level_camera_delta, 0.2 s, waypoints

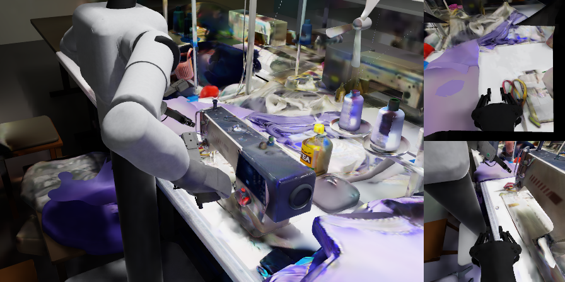R -78 680 996, -26 52 82, 95 0 30, 26. L -80 701 1435, 72 59 36, 45 0 -89, 27. Camera 795, 0 48 88, 100 0 0

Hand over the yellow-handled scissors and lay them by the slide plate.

done
